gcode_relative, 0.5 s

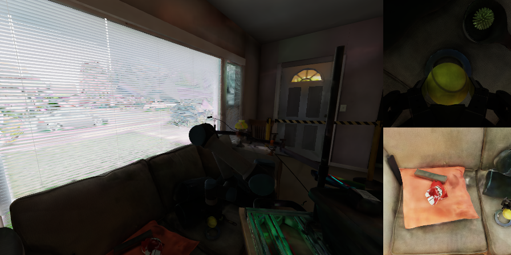R 256 178 103, 0 -7 -100, -76 -64 4, 61. Camera -258 950 905, 65 -74 -17, -75 -66 -1

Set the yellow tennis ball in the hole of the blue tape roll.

G91 G1 X-3.7 Y-0.9 Z-41.3 A0.0 B0.0 C0.0 S21.0
